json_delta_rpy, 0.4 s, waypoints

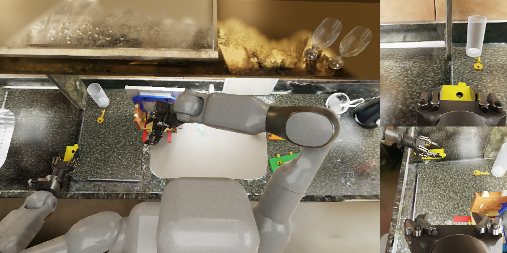R 365 160 239, -4 56 -83, 100 -2 -6, 87. L 334 517 73, 88 -3 -48, -3 -100 1, 55. Camera 50 -5 1217, 33 -1 -94, 1 -100 1

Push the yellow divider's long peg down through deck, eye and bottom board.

{"right": {"position": {"x": -36.1, "y": 12.8, "z": -5.1}, "rotation": {"roll": 26.6, "pitch": 20.6, "yaw": 1.3}}, "left": {"position": {"x": -0.7, "y": 0.9, "z": -0.6}, "rotation": {"roll": 0.5, "pitch": 0.5, "yaw": 0.0}, "grip": 0.47}}
